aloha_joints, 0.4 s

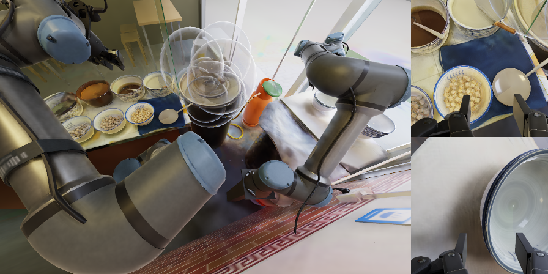R joints -112 -132 -61 -78 67 2, 616 -811 153, -17 -36 -92, -38 -84 39, 48. L joints -46 -54 -110 -84 69 41, 383 361 430, 49 -2 -87, -3 -100 0, 43. Camera -134 -2 747, 50 -2 -86, 0 -100 2
[-0.797, -0.949, -1.916, -1.471, 1.209, 0.712, 0.49, -1.954, -2.308, -1.059, -1.365, 1.172, 0.036, 0.55]

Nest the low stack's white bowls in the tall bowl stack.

[-0.797, -0.949, -1.916, -1.471, 1.209, 0.712, 0.48, -1.968, -2.327, -1.084, -1.311, 1.179, 0.010, 0.42]
